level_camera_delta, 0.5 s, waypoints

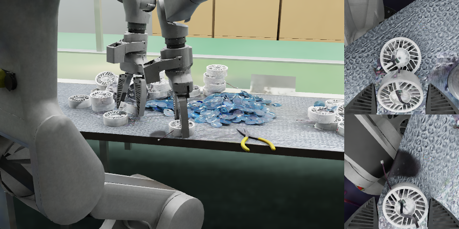R 28 496 1253, 8 100 1, -17 0 99, 94. L -132 483 1381, -10 99 -10, -69 1 72, 94. Camera 515, 0 34 94, 100 0 0

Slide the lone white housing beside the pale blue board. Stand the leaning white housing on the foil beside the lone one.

R501496505501499499478 L506495503501500499478
